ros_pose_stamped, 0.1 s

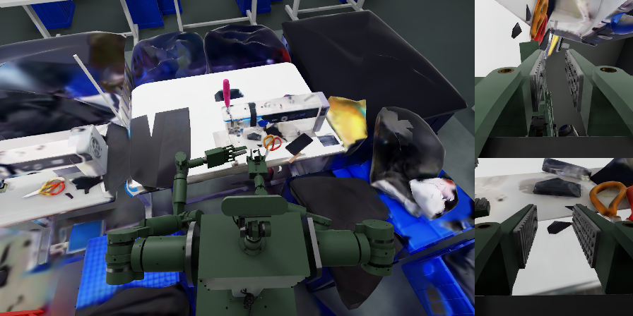R 606 -74 33, 93 0 -38, 0 -100 0, 34. L 599 -11 66, 34 -93 -10, 28 0 96, 20. Camera -188 42 1182, 55 -1 -83, -3 -100 -1
right_pose: {position: {x: 0.6063, y: -0.0742, z: 0.0327}, orientation: {x: 0.829, y: -0.001, z: 0.559, w: 0.001}}
right_gripper: {position: 0.0337}
left_pose: {position: {x: 0.5987, y: -0.0109, z: 0.0664}, orientation: {x: 0.708, y: 0.225, z: 0.028, w: 0.669}}
left_gripper: {position: 0.0195}

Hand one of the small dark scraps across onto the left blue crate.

right_pose: {position: {x: 0.6156, y: -0.0753, z: 0.0288}, orientation: {x: 0.829, y: -0.008, z: 0.559, w: 0.006}}
right_gripper: {position: 0.0171}
left_pose: {position: {x: 0.5988, y: -0.0107, z: 0.0666}, orientation: {x: 0.708, y: 0.224, z: 0.027, w: 0.669}}
left_gripper: {position: 0.0193}
